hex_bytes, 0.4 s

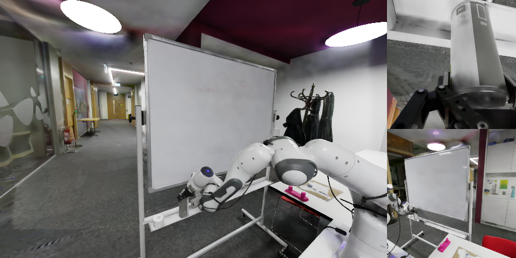R -47 593 829, -39 79 46, -76 0 -65, 67. Camera 639, 1 14 99, 100 -4 0

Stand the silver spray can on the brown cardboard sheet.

84E6C74E27FF807800B1E
